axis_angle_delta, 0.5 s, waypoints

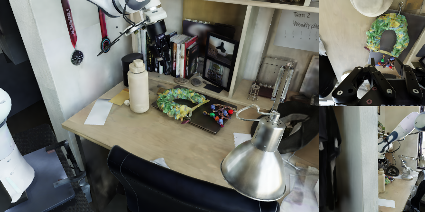R 663 50 268, 15 -28 -95, 89 46 0, 49. Camera 124 -683 683, 46 67 -58, 82 -57 0

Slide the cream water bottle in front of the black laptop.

position: -11.4 10.9 8.0; rotation: -0.65 -0.24 0.72 4.6; gripper: 5.0
